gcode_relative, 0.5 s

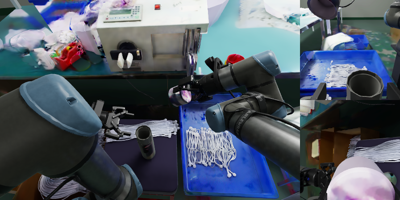R 429 -46 169, 15 75 -64, 3 -65 -76, 79. L 353 158 58, -2 -96 -28, -100 1 1, 88. Camera 1 0 700, 60 11 -79, 7 -99 -9

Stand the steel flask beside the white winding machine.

T1 G91 G1 X-20.7 Y36.7 Z57.9 A-28.0 B1.1 C21.7 S38.7
T2 G91 G1 X-30.9 Y53.7 Z-92.3 A2.9 B-0.2 C8.6 S87.6
